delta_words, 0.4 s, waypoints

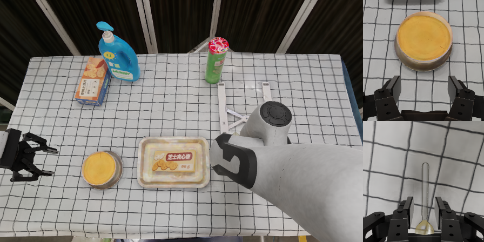R 201 791 208, 1 100 0, -99 1 -14, 26. L -410 685 149, 50 87 0, 0 0 -100, 55. Camera 839, -2 92 38, 100 2 0

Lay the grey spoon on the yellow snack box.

R down 27 tipaway 0 L right 0 open 1
